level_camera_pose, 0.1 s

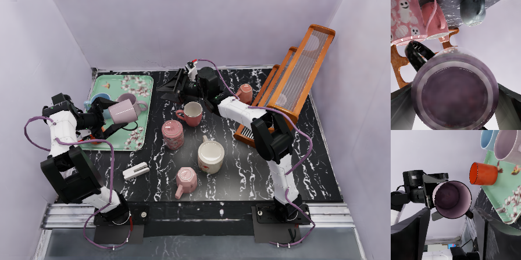R -130 720 592, -94 11 31, 17 97 18, 58. L -296 748 504, 58 66 48, -44 -24 87, 85. Camera 953, -1 86 50, 100 1 0
R467680398406511531517597518058 L426687376558566548456476587085

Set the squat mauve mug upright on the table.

R461685395404508526513598516058 L430681379568553551455474586044
